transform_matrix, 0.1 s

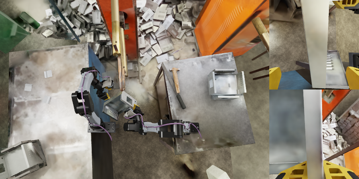R 155 63 50, 92 20 -35, 37 -78 51, 11. L 245 243 92, -40 -57 -72, -87 -2 50, 80. Camera 23 -6 1257, 21 5 -98, 0 -100 -5
right matrix: 0.165 0.367 0.916 0.155 0.597 -0.776 0.203 0.063 0.785 0.513 -0.347 0.050; gripper: 0.011
left matrix: 0.300 -0.868 -0.396 0.245 -0.820 -0.022 -0.572 0.243 0.488 0.496 -0.718 0.092; gripper: 0.080

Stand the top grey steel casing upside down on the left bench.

right matrix: 0.154 0.311 0.938 0.159 0.539 -0.822 0.184 0.063 0.828 0.477 -0.294 0.060; gripper: 0.000
left matrix: 0.313 -0.855 -0.415 0.239 -0.817 -0.020 -0.576 0.242 0.484 0.519 -0.705 0.097
